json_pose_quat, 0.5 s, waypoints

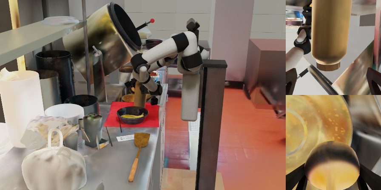R 414 -646 141, 37 -39 -84, 57 -62 54, 60. L 259 -218 317, 52 -82 -25, 85 53 0, 89. Camera 23 1727 978, 13 -93 -34, -99 -13 0
{"right": {"position": [0.414, -0.646, 0.141], "rotation": [0.261, 0.895, 0.347, 0.104], "gripper": 0.060}, "left": {"position": [0.259, -0.218, 0.317], "rotation": [0.536, 0.382, 0.693, -0.294], "gripper": 0.089}}

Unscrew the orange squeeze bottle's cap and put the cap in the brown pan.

{"right": {"position": [0.407, -0.630, 0.073], "rotation": [0.253, 0.899, 0.342, 0.102], "gripper": 0.045}, "left": {"position": [0.259, -0.217, 0.317], "gripper": 0.090}}
